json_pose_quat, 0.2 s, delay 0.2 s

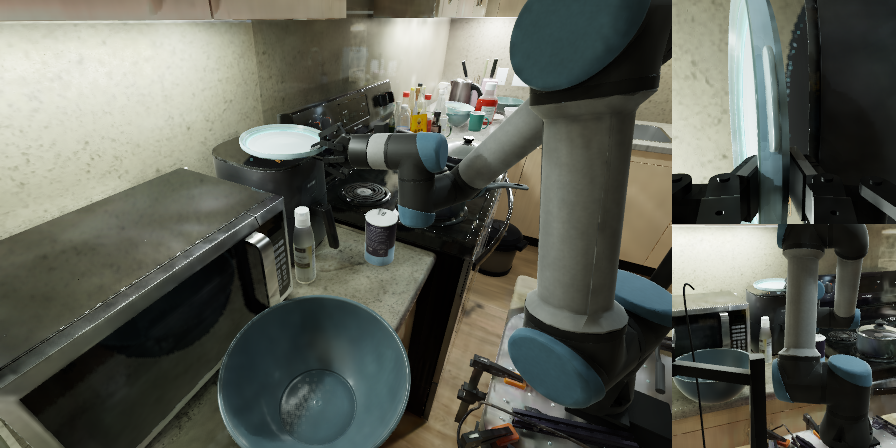R 635 -66 264, 98 0 -17, -17 0 -98, 10. Camera 197 555 533, 45 -72 -53, -85 -53 0
{"arm": {"position": [0.635, -0.066, 0.264], "rotation": [0.453, -0.540, 0.543, -0.455], "gripper": 0.010}}

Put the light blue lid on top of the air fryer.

{"arm": {"position": [0.636, -0.066, 0.249], "rotation": [0.453, -0.540, 0.544, -0.455], "gripper": 0.000}}
